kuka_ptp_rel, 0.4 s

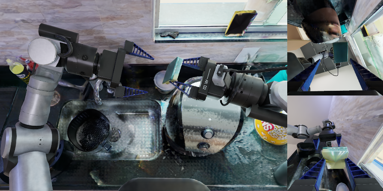R joints -54 -85 36 -106 7 -34 -10, 450 -82 570, 33 94 2, 89 -32 32, 60. L joints -76 45 -17 -67 121 85 -13, 444 -2 561, -6 -94 -34, 90 -20 39, 103. Camera 139 -2 1027, 45 2 -89, 0 -100 -3

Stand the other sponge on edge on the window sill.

R: PTP_REL {A1 -0.68, A2 -5.23, A3 3.57, A4 -8.42, A5 -2.50, A6 26.27, A7 8.53}
R: GRIP(18.9)
L: PTP_REL {A1 -0.98, A2 2.47, A3 1.38, A4 3.70, A5 1.61, A6 4.18, A7 1.47}
L: GRIP(103.1)
